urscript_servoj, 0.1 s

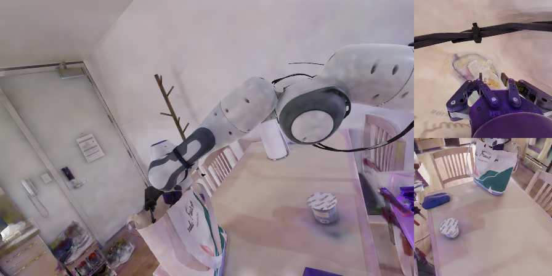R joints 18 58 -16 -57 23 121 129, 808 153 183, 13 14 -98, 78 -63 1, 56. Camera 266 519 620, 56 -79 -24, -81 -46 -37
servoj([0.3093, 1.0200, -0.2732, -0.9874, 0.3989, 2.1185, 2.2516])
rq_move(92)

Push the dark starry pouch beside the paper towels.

servoj([0.3276, 0.9274, -0.2919, -1.0244, 0.3815, 2.0685, 2.2713])
rq_move(93)
